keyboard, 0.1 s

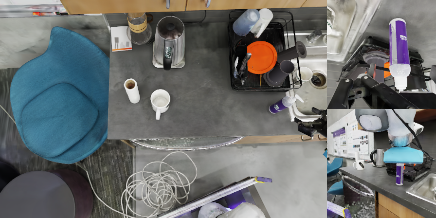R 586 947 215, -33 71 62, -88 0 -48, 88. Camera 1107, 0 97 24, 100 0 0

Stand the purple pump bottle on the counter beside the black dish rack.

> x1
